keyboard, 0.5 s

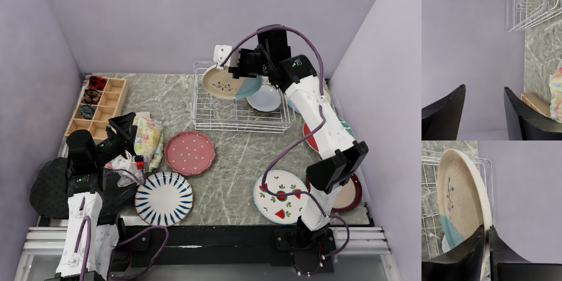R 106 600 640, -61 52 60, 6 -72 69, 9. L -196 686 467, 69 12 71, 0 99 -17, 50. Camera 964, 4 86 52, 100 -4 0

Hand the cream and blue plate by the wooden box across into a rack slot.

R> d2 f18 w6 k2 l1 x9 L> x1
